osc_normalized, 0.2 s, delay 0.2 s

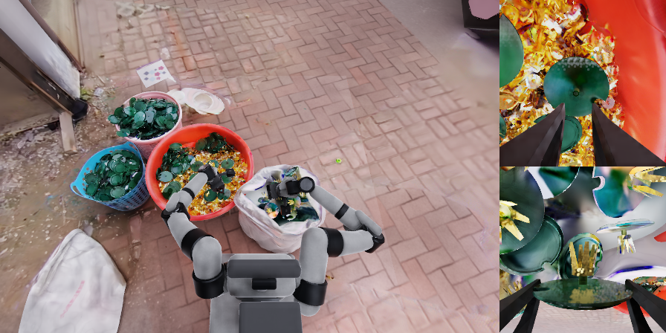R 396 -123 598, 34 4 -94, -13 99 0, 76. L 474 160 460, -20 -28 -94, -91 -30 28, 24. Camera -86 42 1755, 47 -3 -88, -5 -100 1

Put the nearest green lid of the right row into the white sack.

[-0.001, 0.006, -0.048, 0.000, 0.000, 0.000, -0.45, 0.000, 0.000, 0.000, 0.000, 0.000, 0.000, 0.43]
